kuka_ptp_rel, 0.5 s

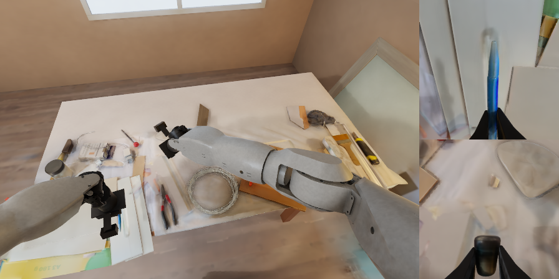R joints -57 -1 87 52 -75 -40 -15, 667 225 80, 37 35 -86, 68 -73 0, 22. L joints 32 74 -69 -107 -46 -30 56, 399 379 84, 0 -1 -100, -31 95 -1, 8. Torso joints -53. Base. Head 0 53. Camera 159 63 816, 60 -1 -80, -2 -100 0

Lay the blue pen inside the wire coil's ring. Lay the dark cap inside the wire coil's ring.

R: PTP_REL {A1 0.87, A2 -4.04, A3 -0.59, A4 7.39, A5 -1.04, A6 -0.48, A7 -3.64}
R: GRIP(0.0)
L: PTP_REL {A1 -0.04, A2 -0.05, A3 0.00, A4 0.03, A5 0.00, A6 0.00, A7 0.11}
L: GRIP(0.0)
